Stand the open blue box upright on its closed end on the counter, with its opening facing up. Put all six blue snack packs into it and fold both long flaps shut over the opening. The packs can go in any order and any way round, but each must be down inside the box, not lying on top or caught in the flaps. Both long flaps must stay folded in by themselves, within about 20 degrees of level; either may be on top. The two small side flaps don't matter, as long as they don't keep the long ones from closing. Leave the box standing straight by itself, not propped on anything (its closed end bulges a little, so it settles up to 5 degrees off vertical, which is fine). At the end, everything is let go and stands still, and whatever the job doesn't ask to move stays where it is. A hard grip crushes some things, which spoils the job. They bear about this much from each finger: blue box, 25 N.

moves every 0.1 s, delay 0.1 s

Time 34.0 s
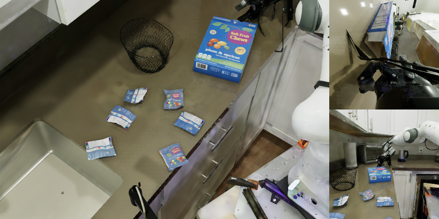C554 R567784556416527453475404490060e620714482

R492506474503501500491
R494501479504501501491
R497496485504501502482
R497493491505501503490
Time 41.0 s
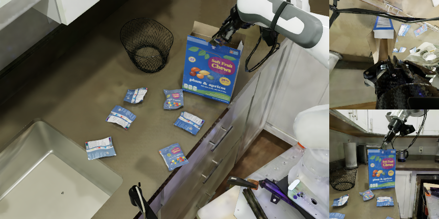C554 R535737480454588513464495407014e610665362

R476506534487499478490
R473517529486499479492
R471524523486499480500
R469522516487499483500
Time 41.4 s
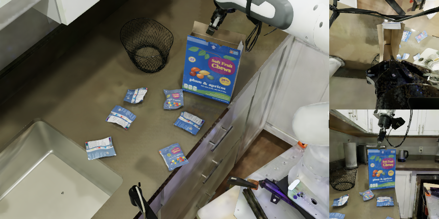C554 R533738488477597506462497407000e601659377

R467517511489499486500
R466508509491499489500
R467501508492499490500
R473498505493500494500
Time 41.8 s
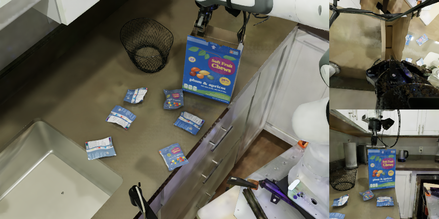C554 R527744492494600498463495407000e597655394

R480497503495500498500
R505500493496500500500
R528504483497500500500
R546506474
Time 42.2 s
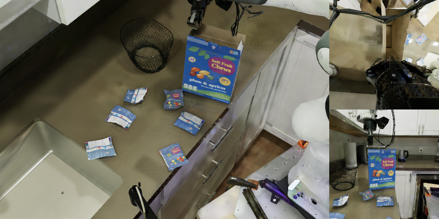C554 R525744494498600494462493408000e597654402

R556507466
R559507461
R560507458
R546502463
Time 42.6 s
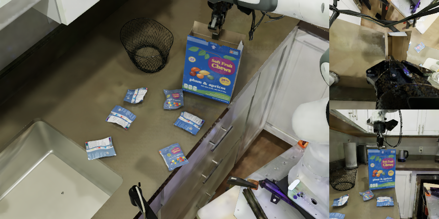C554 R541746489499600491462492408000e599655391

R533498470501499503500
R520493476501499503500
R513491480500498504500
R508493482500498504500
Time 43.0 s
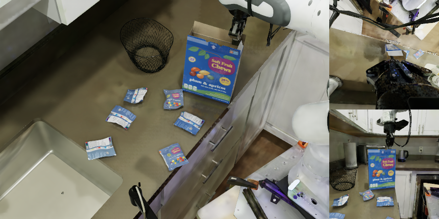C554 R554744483500600493461494408000e600658378

R506495484499498504500
R501499485499498504500
R497501487499498504500
R486503492499498504514
